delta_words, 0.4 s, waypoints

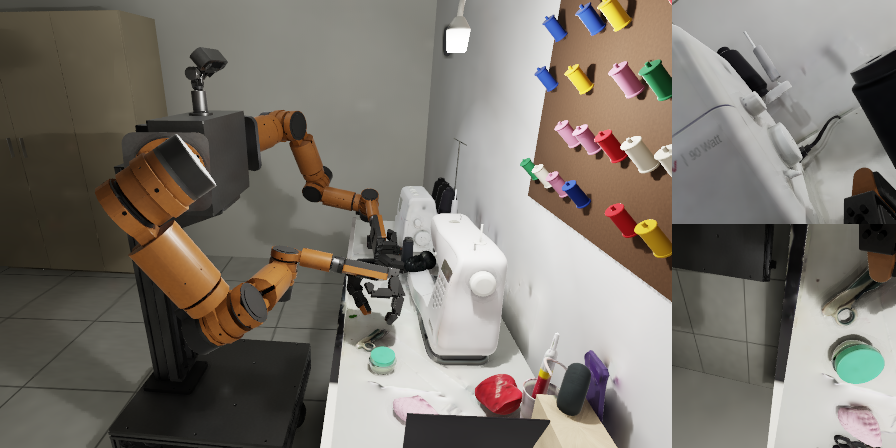R 114 628 977, -7 96 -26, -78 11 61, 52, tips -96 -74 149, -104 -126 153, -81 -145 152, -37 -90 42, -19 -109 35. L 277 660 1450, 96 27 9, 12 -12 -98, 87, tips -96 66 156, -130 157 152, -106 177 150, -37 91 42, -19 109 34. Camera 715, 0 34 94, 100 0 0

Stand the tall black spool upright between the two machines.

R right 0 tipaway 0 close 1t499501501m500500500r500500499l499500499 L right 7 down 2 close 19t500504497i513485502m513484502r500500499l500500500
